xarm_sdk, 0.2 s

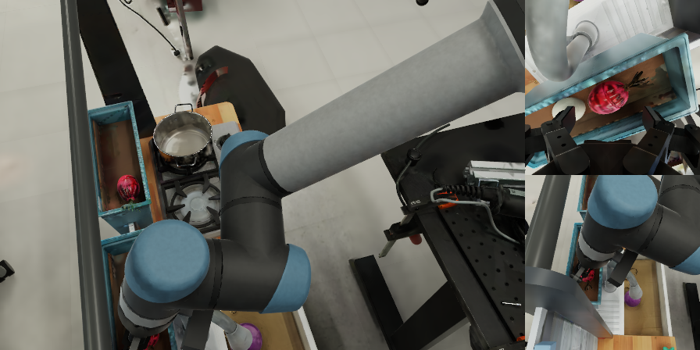R 808 -31 290, 31 -9 -95, 41 91 5, 76. Camera 671 174 952, -14 -53 -84, -97 25 0
arm.set_servo_cartesian([808.3, -30.6, 290.2, 177.1, 18.8, 154.9])
arm.set_gripper_position(760)

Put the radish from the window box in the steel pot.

arm.set_servo_cartesian([807.7, -29.8, 275.5, 180.3, 12.3, 155.4])
arm.set_gripper_position(762)
